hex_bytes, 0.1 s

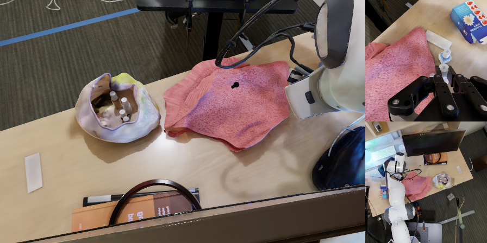R 310 486 342, 20 82 54, 90 6 -43, 17. Camera 607, 1 89 45, 100 -1 0

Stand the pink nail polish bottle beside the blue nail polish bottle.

7F682782376786B894FFF
